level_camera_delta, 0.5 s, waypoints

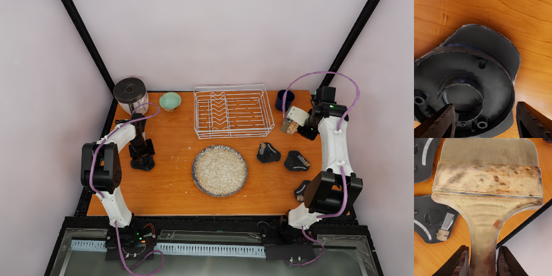R 376 747 516, 10 91 40, 53 -39 75, 18. L -302 931 492, 1 100 0, 95 -1 32, 46. Camera 967, -2 84 54, 100 2 0

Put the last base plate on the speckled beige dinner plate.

R500500500500501500482 L505517507495500500501
